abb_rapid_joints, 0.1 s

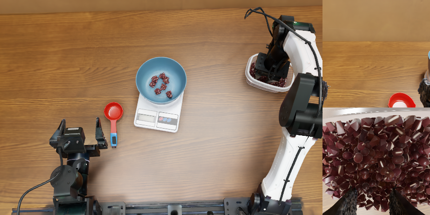R joints -10 134 110 -72 -1 12, 428 -326 52, -6 2 -100, -36 -93 0, 29. L joints 3 2 1 -5 2 1, 245 256 186, 99 2 -11, 2 -100 -1, 94. Camera 26 31 913, 33 0 -94, -3 -100 -1
T_ROB_R: MoveAbsJ [-9.9,133.5,109.6,-72.2,-1.0,12.4], vmax, fine, tool0;
T_ROB_R: g_MoveTo 28.6;
T_ROB_L: MoveAbsJ [3.3,1.7,1.1,-5.5,1.5,1.1], vmax, fine, tool0;
T_ROB_L: g_MoveTo 94.0;

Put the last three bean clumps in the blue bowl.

T_ROB_R: MoveAbsJ [-10.7,135.7,106.9,-67.1,-0.6,11.8], vmax, fine, tool0;
T_ROB_R: g_MoveTo 29.0;
